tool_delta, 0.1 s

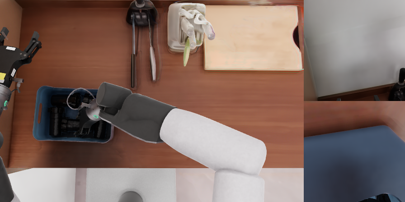R -240 810 48, -59 77 -22, -1 -28 -96, 49. L -319 561 250, 16 23 96, 99 0 -17, 70. Camera 849, 0 99 16, 100 0 0

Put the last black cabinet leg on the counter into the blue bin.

R480508465500500500499
